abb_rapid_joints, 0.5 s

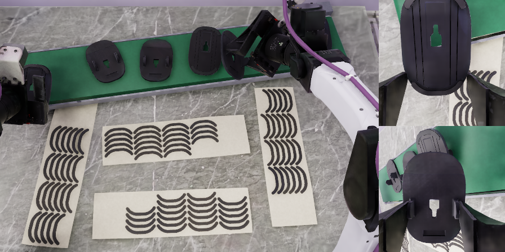R joints 10 115 86 -11 -23 42, 504 -127 132, 63 51 -59, -9 -71 -70, 64. L joints 9 82 50 -15 7 9, 365 347 106, 70 -1 -71, -4 -100 -2, 79. Camera 2 -5 863, 39 -1 -92, 3 -100 2
T_ROB_R: MoveAbsJ [9.9,114.9,85.5,-10.8,-23.1,42.2], vmax, fine, tool0;
T_ROB_R: g_MoveTo 64.0;
T_ROB_L: MoveAbsJ [9.0,81.7,50.4,-15.0,6.7,9.2], vmax, fine, tool0;
T_ROB_L: g_MoveTo 79.3;

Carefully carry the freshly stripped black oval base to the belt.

T_ROB_R: MoveAbsJ [10.1,108.8,73.0,8.9,-32.0,61.8], vmax, fine, tool0;
T_ROB_R: g_MoveTo 48.9;
T_ROB_L: MoveAbsJ [1.6,92.1,53.6,0.1,-6.2,-3.5], vmax, fine, tool0;
T_ROB_L: g_MoveTo 64.9;
